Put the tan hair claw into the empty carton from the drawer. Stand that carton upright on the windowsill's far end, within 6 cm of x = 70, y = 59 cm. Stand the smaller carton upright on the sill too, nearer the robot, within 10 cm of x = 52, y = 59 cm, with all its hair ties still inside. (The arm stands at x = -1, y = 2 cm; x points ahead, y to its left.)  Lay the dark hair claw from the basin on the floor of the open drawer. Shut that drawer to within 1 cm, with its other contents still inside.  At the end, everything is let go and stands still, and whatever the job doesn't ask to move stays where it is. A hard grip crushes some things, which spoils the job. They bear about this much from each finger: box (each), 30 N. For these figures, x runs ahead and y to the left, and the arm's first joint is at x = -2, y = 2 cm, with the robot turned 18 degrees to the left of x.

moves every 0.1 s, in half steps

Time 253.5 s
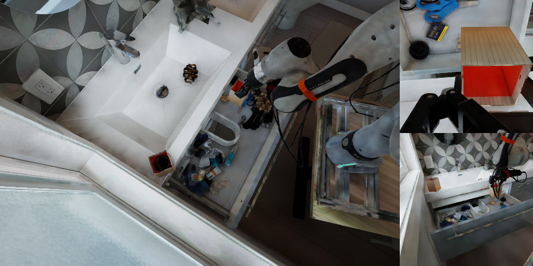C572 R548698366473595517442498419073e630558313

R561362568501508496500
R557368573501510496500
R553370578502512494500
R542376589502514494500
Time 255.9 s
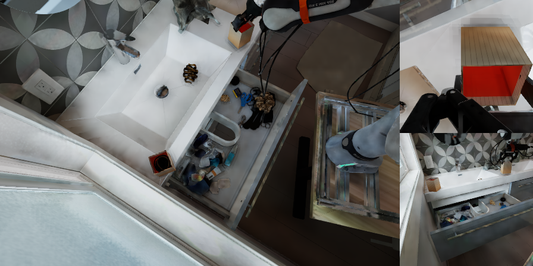C572 R546668419480595525420499441073e631560323

R493524525
R493520525
R494514523
R494510523
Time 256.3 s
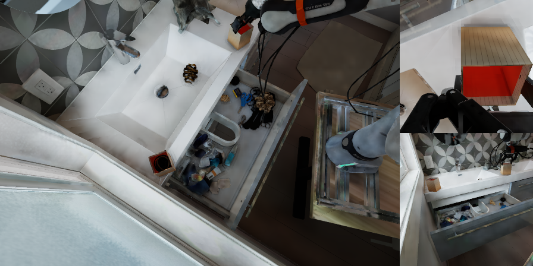C572 R546670420481595525420499441073e630561324

R495506522
R495504522
R495504522
R496504518
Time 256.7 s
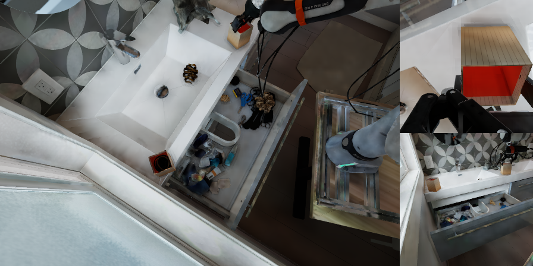C572 R546670421480595526419499441073e629561324

R497506513
R498504506
hold
hold
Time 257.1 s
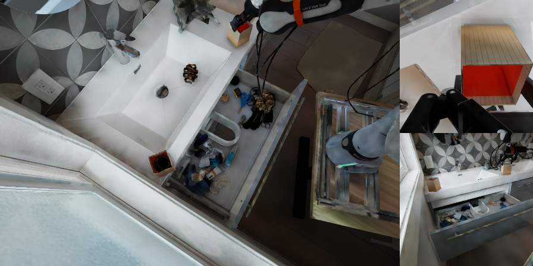C572 R545671423481594527419500442073e629562325

hold
hold
R500500497500500500515
R500500497500500500515
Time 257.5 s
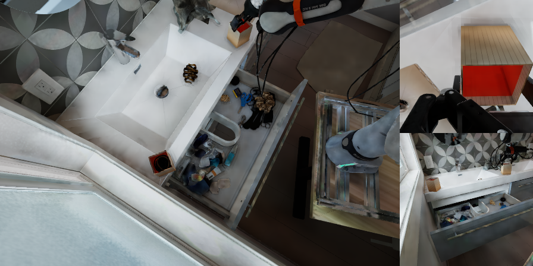C572 R545671423481594527419500441080e629562325

R500500497500500500513
hold
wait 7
R508476493
R514452486
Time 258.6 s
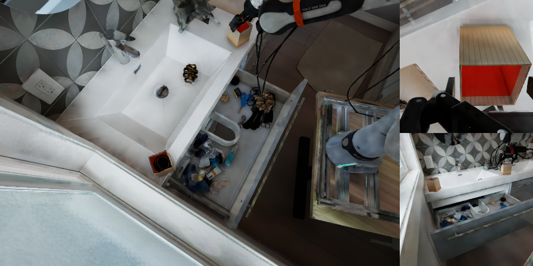C572 R545670423480594527419500441088e629562325

R528442461498494499500
R542440437498488496500
R557464412497480495500
R562488396498474493500
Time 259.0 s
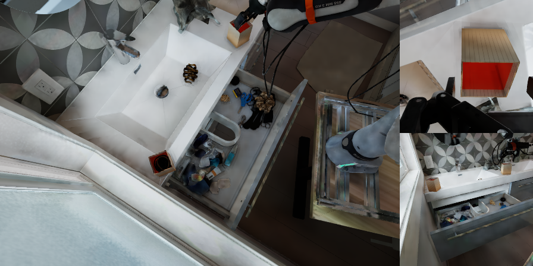C572 R548664418480594527421501438088e634558320

R562506389496472492500
R560518389498470493500
R554522393499468494500
R552524396501468496500
